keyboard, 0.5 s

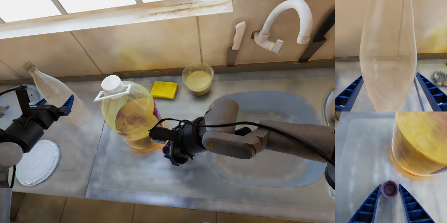R -144 664 218, -64 77 7, 11 0 99, 35. L -526 538 404, 11 34 94, 99 -1 -11, 100. Camera 706, -19 86 48, 98 21 0

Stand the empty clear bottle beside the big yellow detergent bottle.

R> x35 L> f3 w4 x7
